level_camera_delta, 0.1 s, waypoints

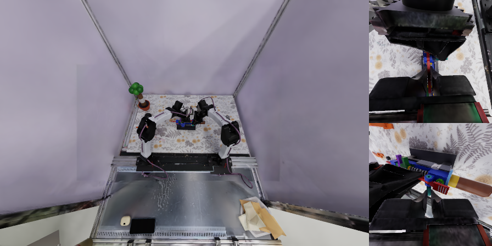R 82 848 486, -48 87 13, 87 49 -2, 11. L 48 851 519, 84 54 -3, -4 1 -100, 7. Camera 972, 0 87 50, 100 0 0

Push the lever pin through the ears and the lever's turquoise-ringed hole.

R509490492501501500511 L500500500499501500493
